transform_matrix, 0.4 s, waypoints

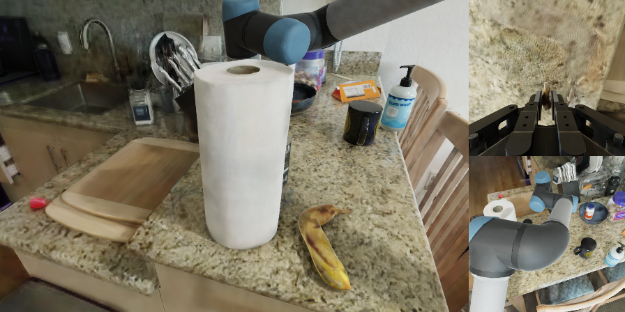R 765 258 61, 14 -15 -98, 67 74 -1, 12. Camera 156 602 384, 76 -38 -52, -46 -89 -2
matrix: -0.728 0.670 0.145 0.765 0.654 0.743 -0.145 0.258 -0.205 -0.011 -0.979 0.061; gripper: 0.012

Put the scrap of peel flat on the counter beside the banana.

matrix: -0.727 0.671 0.148 0.765 0.655 0.742 -0.144 0.259 -0.207 -0.008 -0.978 0.065; gripper: 0.000
